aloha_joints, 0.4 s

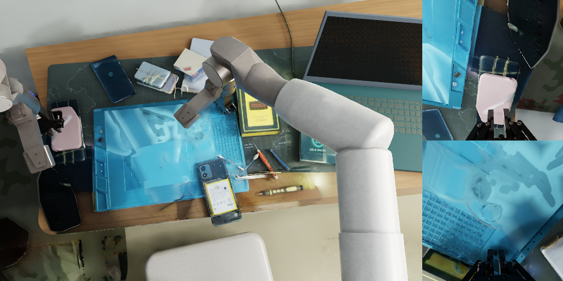R joints 93 14 -125 -53 27 3 65, 536 -134 10, 0 0 -100, 89 45 0, 7. L joints -106 34 127 -57 4 -61 -55, 530 296 104, 0 0 -100, -17 99 0, 14. Camera 153 -23 969, 30 -6 -95, -21 -98 0
[-1.848, 0.586, 2.224, -0.996, 0.077, -1.072, -0.955, 0.20, 1.619, 0.237, -2.189, -0.920, 0.464, 0.053, 1.131, 0.10]

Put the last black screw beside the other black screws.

[-1.848, 0.586, 2.224, -0.996, 0.077, -1.072, -0.955, 0.21, 1.683, 0.236, -2.170, -1.055, 0.488, 0.170, 1.136, 0.20]
